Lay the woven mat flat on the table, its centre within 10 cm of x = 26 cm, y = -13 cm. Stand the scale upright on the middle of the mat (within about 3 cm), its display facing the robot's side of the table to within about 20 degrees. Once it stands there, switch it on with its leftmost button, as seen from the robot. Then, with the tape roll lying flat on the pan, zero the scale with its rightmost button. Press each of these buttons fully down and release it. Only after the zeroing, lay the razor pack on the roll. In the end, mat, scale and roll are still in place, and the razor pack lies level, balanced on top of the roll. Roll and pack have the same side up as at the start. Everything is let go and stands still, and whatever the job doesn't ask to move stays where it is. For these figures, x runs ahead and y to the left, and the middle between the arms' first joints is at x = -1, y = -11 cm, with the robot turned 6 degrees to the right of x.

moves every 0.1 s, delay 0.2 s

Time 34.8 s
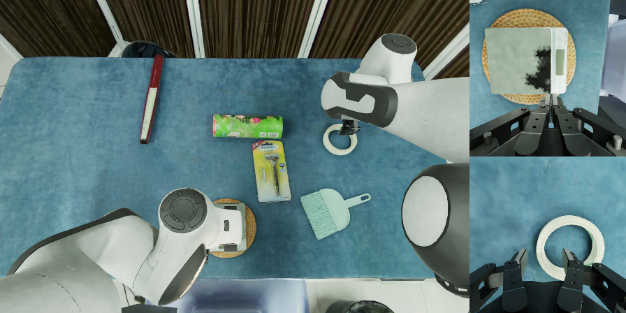C568 R584700355500600499502499400043e572571258 L487693269500600499501499400002e445540213

R502509509 L496517497
R502506509 L496512500
R502505510 L496508501
R501505509 L497504502
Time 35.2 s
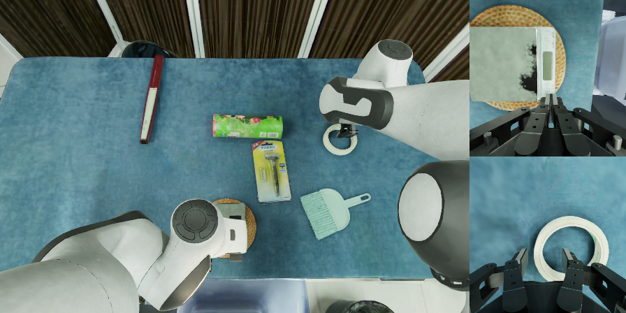C568 R584702355500600499502499400044e572572259 L487698266498600498501498400002e448541218

R501505509 L498501503
R501505509 L498500503
R501505507 L498500503
R501504505 L498500502
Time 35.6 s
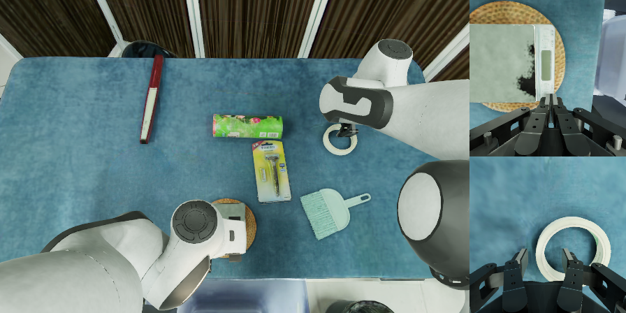C568 R584702356500600500502500400044e572573260 L487699266498600497501497400002e448541219

R501502502 L498500501
hold
hold
R500498498
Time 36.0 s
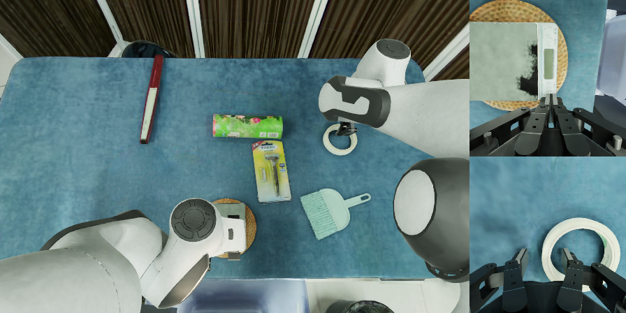C568 R585704358500600500501500400044e573574261 L486699267498600497502497400002e448541220

R500498498
R500498497
R500498498
R500498497
R500498497
R500498497
R500498497500500500460 L500505500
R500498497500500500460 L501510499
R500498497500500500460 L501510500
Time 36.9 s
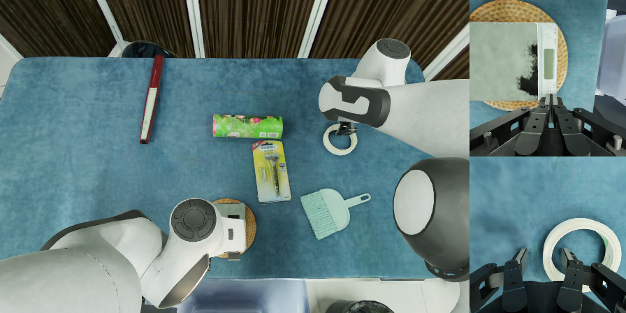C568 R585704358500600500501500400036e573574261 L486699266498600497501497400002e449542220

R500498497500500500469 L502509500
R500499497500500500478 L502506501
R500499497500500500487 L502505501
R500500498500500500488 L502505501
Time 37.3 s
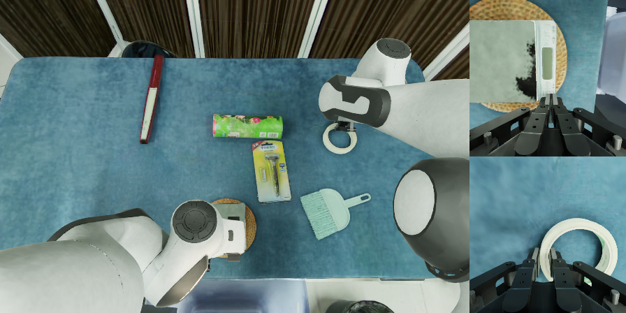C568 R585703358500600500501500400012e573574261 L486700266497600497500497400002e449542222

R500499499500500500488 L502505501
R500490500500500500488 L502505501
R500481500 L502505501
R500472500 L502505501
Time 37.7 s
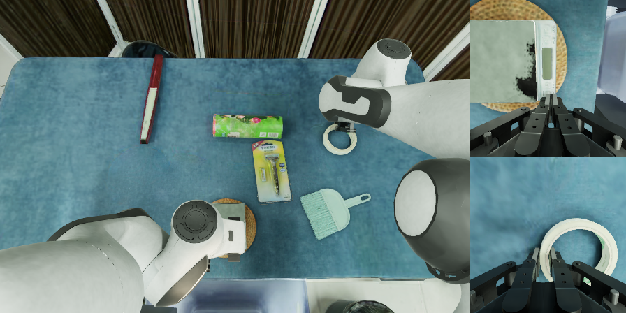C568 R585703358500600500502500400012e572573260 L486700266497600498500498400002e449542222

R500466499 L502505501
R499473497 L502505501
R499483496 L502505501
R498494496 L502505501
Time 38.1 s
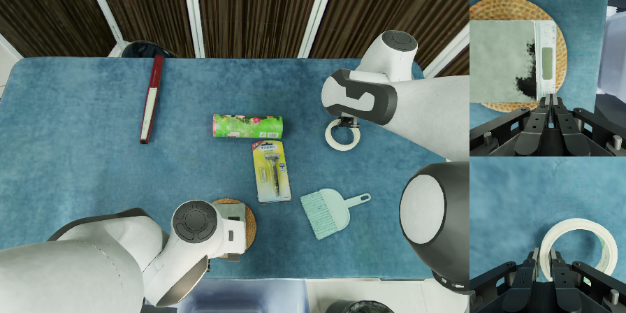C568 R585695358501600502502502400012e572570258 L486700266497600498500498400002e449542222

R498501496 L502505501
R498503497 L502505501
R499502499 L502505501
L502505501
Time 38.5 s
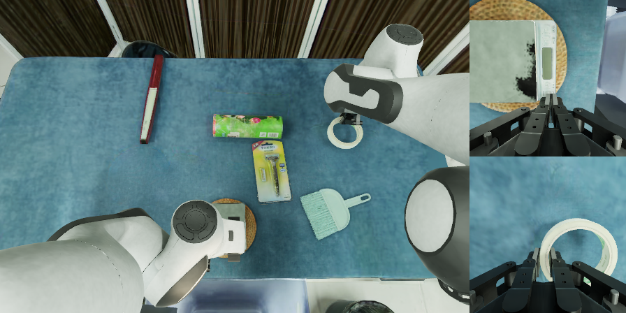C568 R585693357501600501502501400012e572568257 L486700266497600498500498400002e449542222

R499500502 L502505501
R499500503 L502505501
R500500503 L502505501
R500500503 L502505501
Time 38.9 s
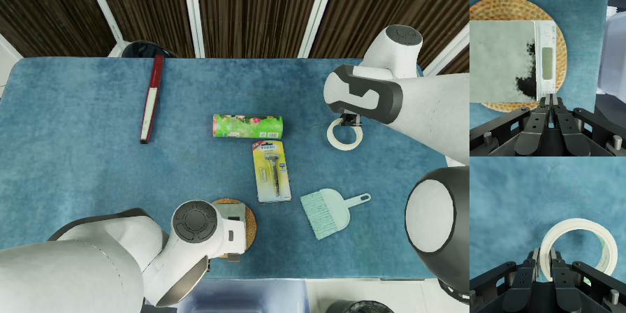C568 R585693357500600500502500400012e572568257 L486700266497600498500498400002e449542222

R500500503 L502505501
R500500503 L502505501
R500500503 L502505501
R500501503 L502505501
R500501502 L502505501
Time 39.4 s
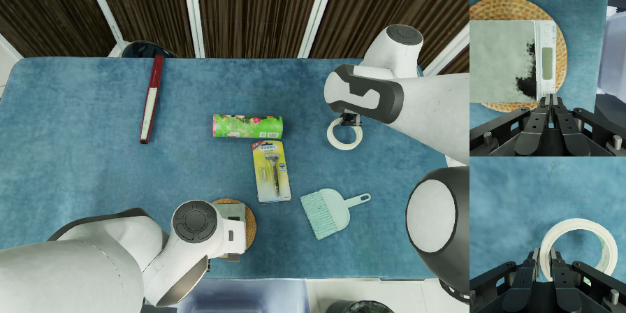C568 R585693357500600500502500400012e572568257 L486700266497600498500498400002e449542222

R500502501 L502505501
R500502501 L502505501
R500502501 L502505501
L502505501
